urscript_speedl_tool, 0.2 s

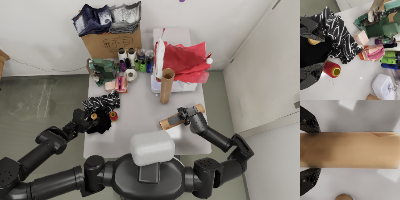R 228 1283 326, -1 99 15, -41 -14 90, 72. L -360 1170 304, 32 74 59, 88 0 -48, 52. Camera 1337, 0 94 33, 100 0 0

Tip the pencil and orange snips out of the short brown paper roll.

speedl(in_tool([0.053, 0.081, -0.029, -0.65, -0.22, -0.06]), a=5) # right
rq_move(168) # right
speedl(in_tool([0.000, 0.000, 0.000, 0.00, 0.00, 0.00]), a=5) # left
rq_move(109) # left
